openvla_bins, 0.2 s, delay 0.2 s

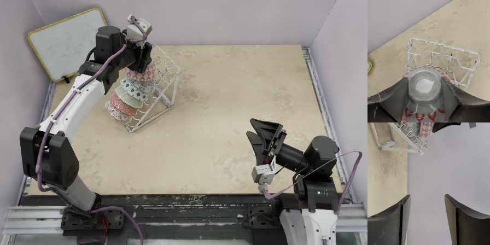R 189 20 770, -86 -40 33, 1 -64 -77, 50. L -134 -223 913, 45 -49 75, 83 53 -16, 47. Camera 963, 1 -48 -87

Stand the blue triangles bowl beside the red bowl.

128 128 128 128 128 128 148 127 132 135 121 123 129 11
